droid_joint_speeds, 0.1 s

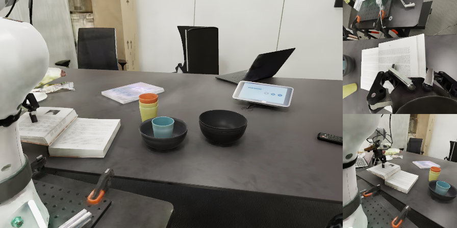R joints 25 41 25 -106 -25 109 54, 347 346 61, -24 -46 -86, -25 88 -40, 88. Camera -239 -417 459, 86 31 -40, 34 -94 0

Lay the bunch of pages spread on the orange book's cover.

[-0.42, -0.34, 0.28, -0.34, 0.40, 0.77, -0.51, 0.00]
